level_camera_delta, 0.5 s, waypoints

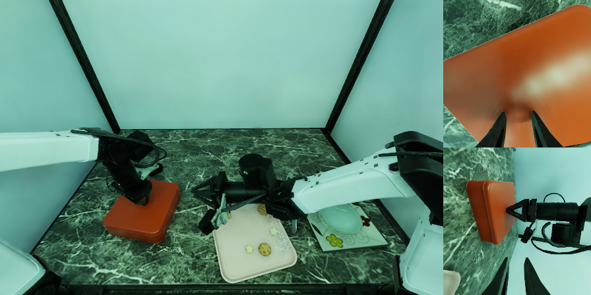R -72 429 307, -94 28 19, -27 -96 5, 20. L -262 505 338, 2 100 5, 87 0 -49, 36. Camera 580, 0 65 76, 100 1 0

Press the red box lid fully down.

R500500500500500500530 L493429486523500487501
